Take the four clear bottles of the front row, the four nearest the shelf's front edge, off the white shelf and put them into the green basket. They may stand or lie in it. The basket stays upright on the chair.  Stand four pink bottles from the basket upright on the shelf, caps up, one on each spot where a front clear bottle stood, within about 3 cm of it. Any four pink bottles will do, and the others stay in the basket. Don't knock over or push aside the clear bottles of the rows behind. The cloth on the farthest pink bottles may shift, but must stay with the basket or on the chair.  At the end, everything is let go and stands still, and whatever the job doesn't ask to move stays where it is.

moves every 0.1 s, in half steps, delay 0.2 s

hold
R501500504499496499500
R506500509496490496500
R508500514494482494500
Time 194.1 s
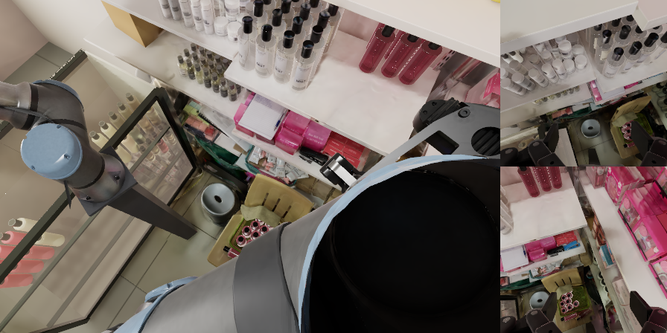C568 R544587270537588530566498425088 L449590384535589529566499425087

R512500521492476491500
R515500527490468487500
R518500536487460484500
R519500543485454481500
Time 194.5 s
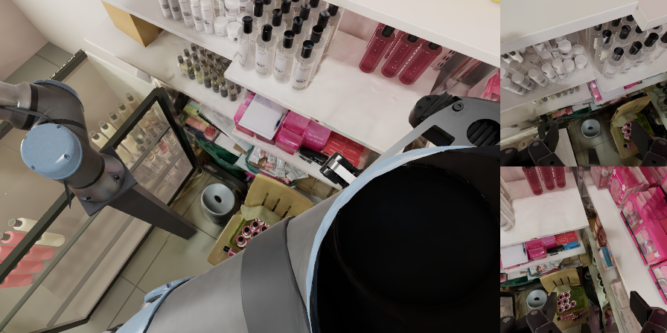C568 R545587272537588531571494430088 L449590384535589529566499425087

R522502548482446479500
R523502555479440476500
R523504561476436473500
R524504568475430471500
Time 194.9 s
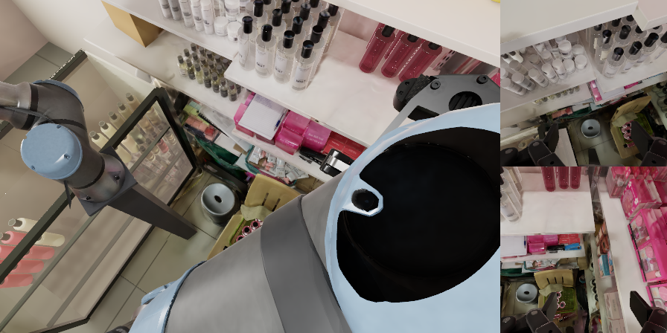C568 R547587277538587533583484446088 L449590384535589529566499425087

R523506575474426467500
R523508581472422466500
R520510587472418463500
R517512592471414461500
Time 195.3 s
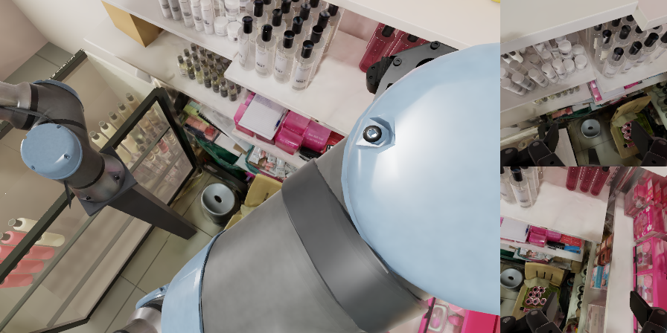C568 R550588285539585535592469475088 L449590384535589529566499425087

R514516598468410459500
R511518601467408457500
R507520605467408454500
R503522609467406454500
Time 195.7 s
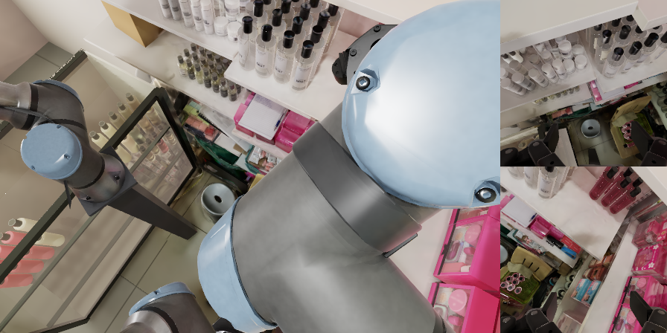C568 R552589297539584538587453513088 L449590384535589529566499425087

R500526612467406451500
R494528614467404451500
R488530614467404449500
R484532616467404449500
